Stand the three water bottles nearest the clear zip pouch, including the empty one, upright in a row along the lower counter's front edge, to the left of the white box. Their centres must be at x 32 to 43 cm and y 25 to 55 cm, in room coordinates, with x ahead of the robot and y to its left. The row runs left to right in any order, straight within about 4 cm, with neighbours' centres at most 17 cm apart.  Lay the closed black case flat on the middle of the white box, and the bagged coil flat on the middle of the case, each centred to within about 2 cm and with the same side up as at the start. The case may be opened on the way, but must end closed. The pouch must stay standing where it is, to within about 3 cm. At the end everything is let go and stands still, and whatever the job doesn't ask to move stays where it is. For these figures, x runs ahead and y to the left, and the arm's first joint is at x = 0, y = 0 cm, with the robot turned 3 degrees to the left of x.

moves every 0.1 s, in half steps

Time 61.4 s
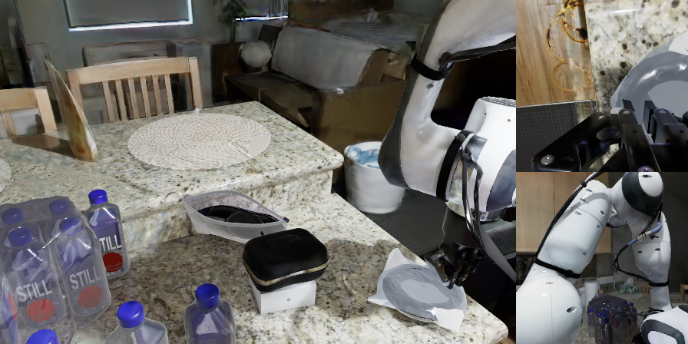C527 R587632388499600500407499464014e576467347

R499466498499500498486
R499424498
R495382495
R484344486497504505490
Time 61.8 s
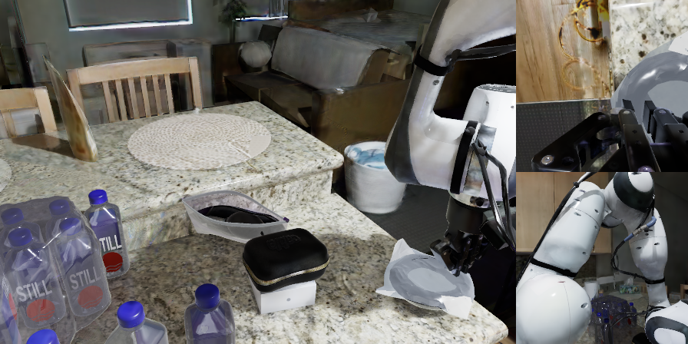C527 R591626392505600502408505462014e574464341

R471322471496506509490
R462342453496506514490
R461368442494508516490e678422335
R462412440494508516490e648448377
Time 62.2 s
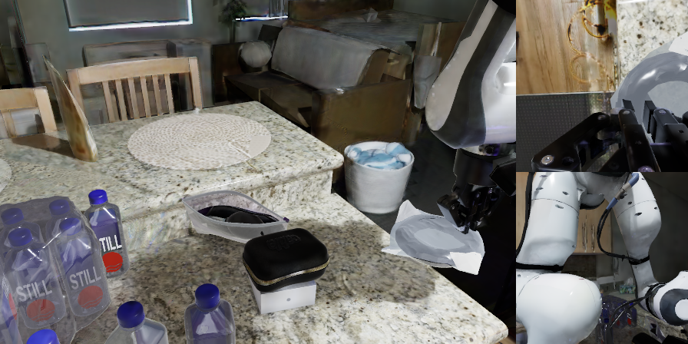C527 R591606394506600503408506462014e584452322

R466446445494508516490
R472472454495506512490
R480488460494504508490
R486496466493504504490
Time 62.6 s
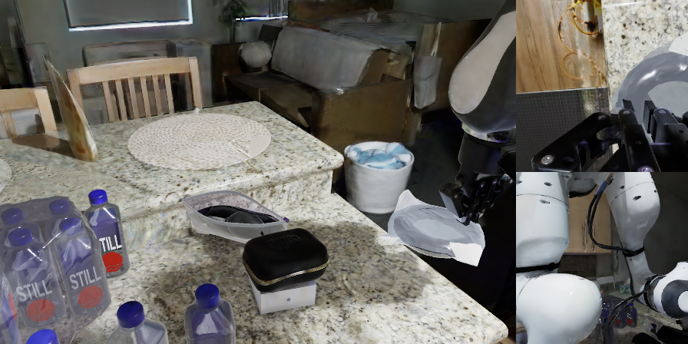C527 R588601391501600503407502463014e593449315

R489496468493504504490
R489494474495502504490
R489492482
R489494491
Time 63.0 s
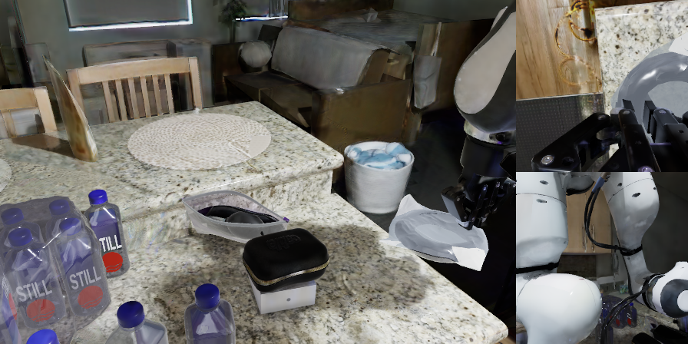C527 R588601388500600500407500464014e595449313

R493496498
hold
hold
R503504503
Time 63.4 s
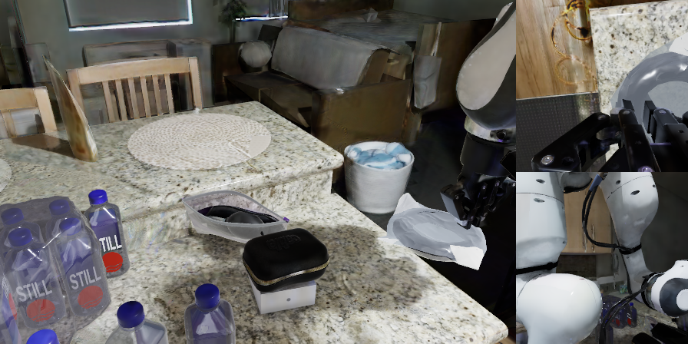C527 R587600387499600500407499464014e597448312

R503504503
R503504503
R503504503
R503504503
R503504503
R503502503
R501502504
R502500506
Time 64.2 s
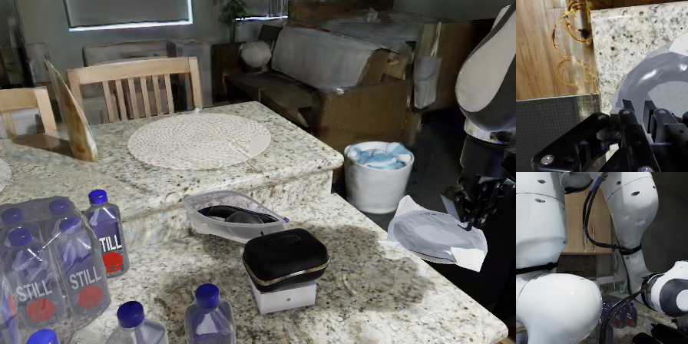C527 R587601387499600500407499464014e596448312

R500498506
R500498506
R499498504
hold
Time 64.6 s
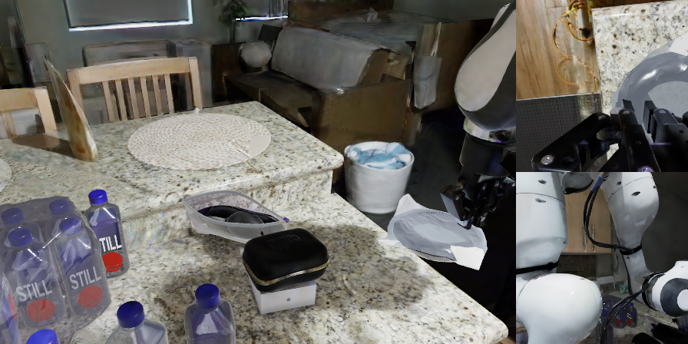C527 R587601388500600500407500464014e596449313

R482500497
R466500491
R434498486
R409496478
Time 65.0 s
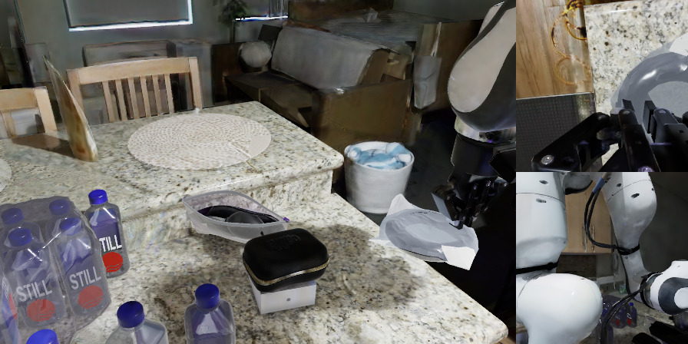C527 R582601388500600500407500464014e595448313

R377496477
R356498476
R340498487
R334500499
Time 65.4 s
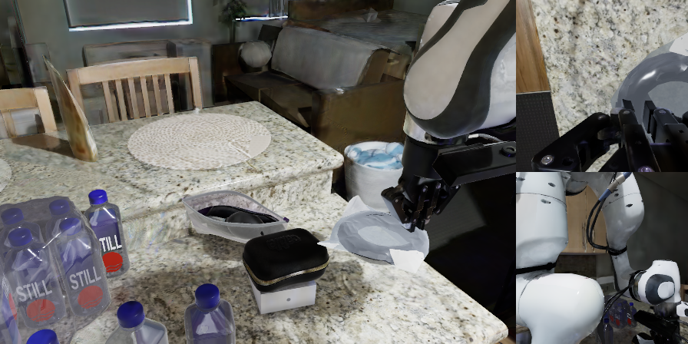C527 R560600385498600501407499463014e589449313

R336502517
R344506528
R367512536496502495490
R387516540496502495490
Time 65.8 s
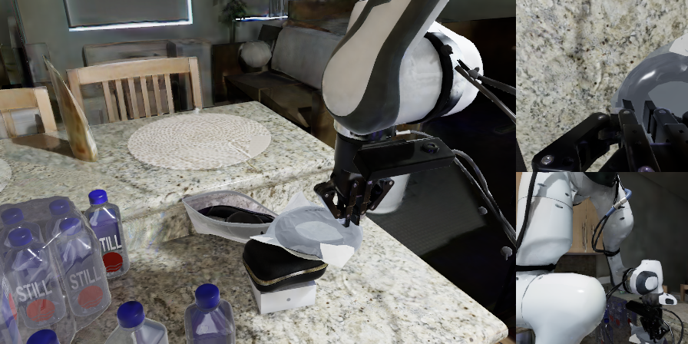C527 R535599387497600501407498463014e577451316

R419520537496502495490
R441520533496502495490
R469522521
R487522512
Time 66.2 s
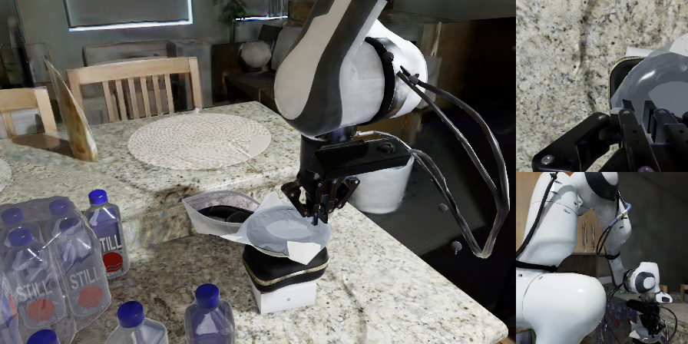C527 R526602391499600501407500463014e567455319

R499520504
R504518501
R504514501
R503512503
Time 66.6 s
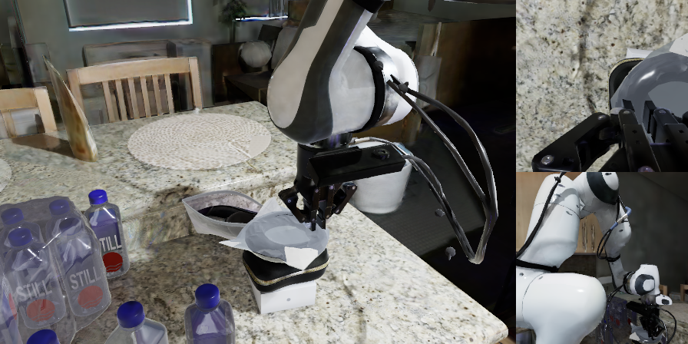C527 R525604391500600500406501465014e564456320

R503508503
R504506505
R505504505
R507504504
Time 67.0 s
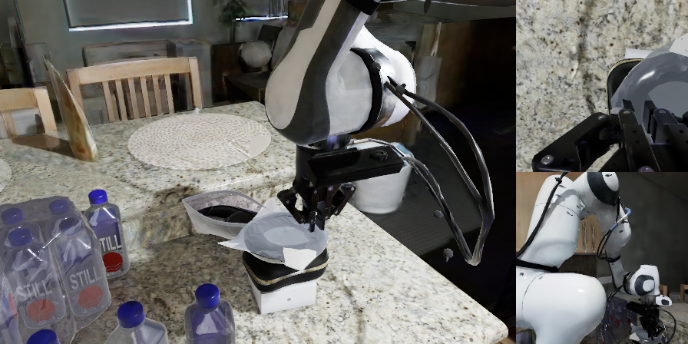C527 R525605391500600500406500465014e563456320

R507502504501498502540
R507502504501498502540
R507502504501498502539
R505502503501498502530
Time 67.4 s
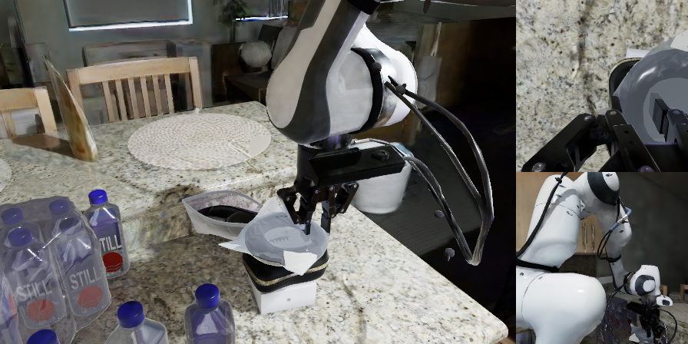C527 R526605392500600500406500465038e563456321

R502502501500498500520
R502502499500500500511
hold
hold
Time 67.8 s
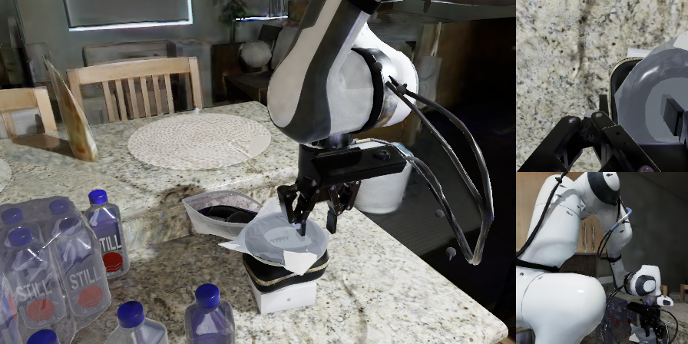C527 R526605392500600500407500464054e564456321

hold
R500482500
R500462500
R499418498
R501376498
R503344489
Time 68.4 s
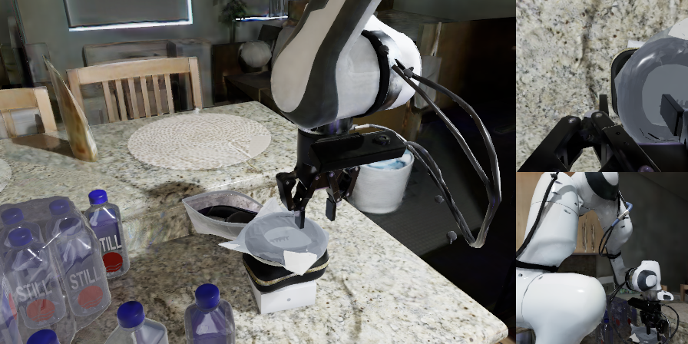C527 R525597394500600501407500463054e569454318

R503326482
R507346479
R511372478
R513420480
